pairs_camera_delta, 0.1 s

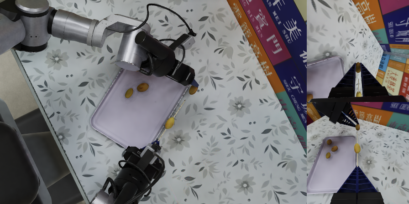R 11 123 1209, 42 -61 68, 83 55 -2, 2. L 126 -56 1215, 66 29 69, 60 35 -72, 16. Camera 1307, 1 -5 -100

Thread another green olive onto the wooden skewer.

R: rotation rx=+0.0 ry=+0.0 rz=+0.0 grip=-2 | L: position x=-3 y=+7 z=-1 rotation rx=+0.1 ry=-0.1 rz=+0.2 grip=-4
